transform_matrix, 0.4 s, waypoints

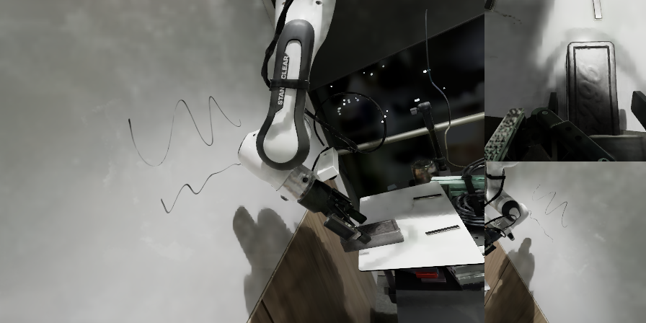R 369 95 86, -55 -11 -83, -20 98 0, 76. Camera 216 595 444, 61 -78 -18, -76 -49 -43
matrix: -0.811 -0.199 -0.550 0.369 -0.164 0.980 -0.111 0.095 0.561 0.000 -0.828 0.086; gripper: 0.076

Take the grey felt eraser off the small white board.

matrix: -0.822 -0.197 -0.534 0.367 -0.167 0.980 -0.104 0.094 0.544 0.004 -0.839 0.070; gripper: 0.036
